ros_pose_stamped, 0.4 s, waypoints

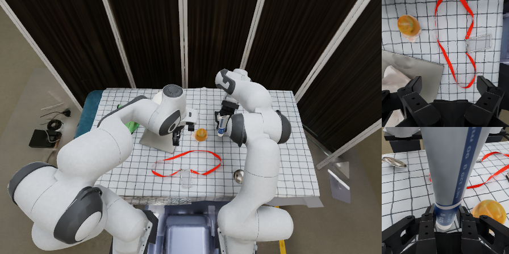R 514 -171 100, -74 24 -63, 25 97 7, 30. L 366 55 264, 0 0 -100, -100 0 0, 85. Camera -116 -35 1184, 50 3 -86, 6 -100 0
right_pose: {position: {x: 0.5142, y: -0.1708, z: 0.1003}, orientation: {x: -0.100, y: -0.898, z: -0.086, w: 0.419}}
right_gripper: {position: 0.0301}
left_pose: {position: {x: 0.3657, y: 0.0553, z: 0.2642}, orientation: {x: 0.706, y: -0.708, z: 0.000, w: 0.002}}
left_gripper: {position: 0.0846}

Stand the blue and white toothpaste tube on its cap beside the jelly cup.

right_pose: {position: {x: 0.5243, y: -0.1639, z: 0.0689}, orientation: {x: -0.116, y: -0.898, z: -0.080, w: 0.417}}
right_gripper: {position: 0.0003}
left_pose: {position: {x: 0.3659, y: 0.0552, z: 0.2642}, orientation: {x: 0.706, y: -0.709, z: 0.000, w: 0.002}}
left_gripper: {position: 0.0850}
